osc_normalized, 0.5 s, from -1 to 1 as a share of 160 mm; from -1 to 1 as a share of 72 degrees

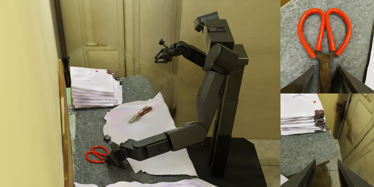R 411 -250 157, 85 -2 -53, -2 -100 0, 40. L 619 457 13, 52 -32 -79, -52 -85 0, 43. Base. Camera 434 1637 1251, 3 -81 -58, -100 -4 0

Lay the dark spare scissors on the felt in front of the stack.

[0.000, 0.000, 0.000, 0.000, 0.000, 0.000, 0.20, 0.011, -0.045, 0.060, -0.009, 0.004, -0.007, 0.11, 0.000, 0.000, 0.000]
